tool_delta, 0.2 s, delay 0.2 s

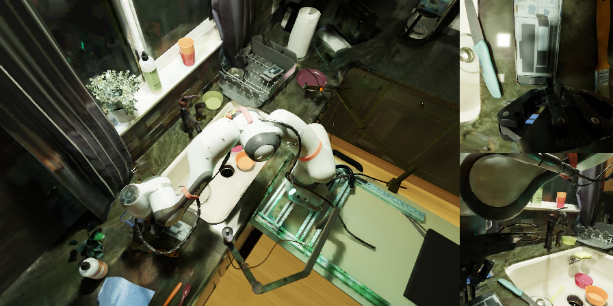R -326 1148 332, 1 100 0, -43 1 -90, 12. Camera 1182, 0 85 52, 100 0 0

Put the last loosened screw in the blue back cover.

R498502502499499500501
